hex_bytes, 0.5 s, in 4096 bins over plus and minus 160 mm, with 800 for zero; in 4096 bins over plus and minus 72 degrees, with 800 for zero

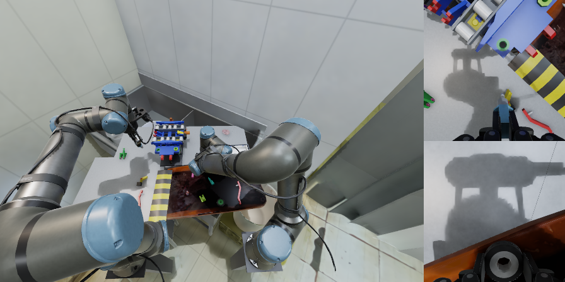R -16 933 569, 0 100 1, 98 0 -22, 43. L -363 674 530, 0 100 0, 72 0 -70, 11. Camera 951, 2 77 63, 100 -2 0

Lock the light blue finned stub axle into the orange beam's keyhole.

7FF8035FF8007FC800F8D800800800800800800FFF
